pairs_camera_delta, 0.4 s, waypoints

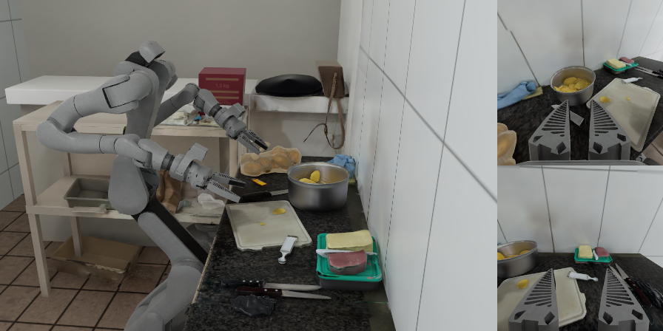R -30 86 1632, 92 38 0, -13 31 -94, 119. L 51 -70 2063, 74 64 -21, -52 35 -78, 51. Camera 847, 0 -94 -34

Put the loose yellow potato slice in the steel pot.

L: position x=+19 y=+19 z=-40 rotation rx=+15.8 ry=+19.5 rz=+9.6 grip=+1
